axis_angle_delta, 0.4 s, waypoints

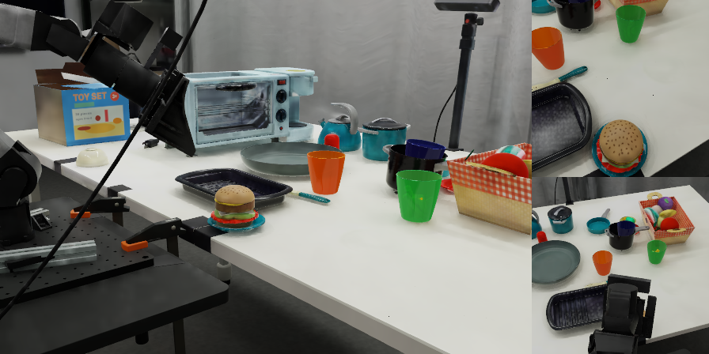R 250 -122 145, 73 -40 -56, -47 -88 1, 73. Camera -220 -892 328, 62 74 -26, 77 -64 0

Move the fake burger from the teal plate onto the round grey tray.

position: -0.2 0.1 -1.0; rotation: 0.64 0.71 -0.28 1.5
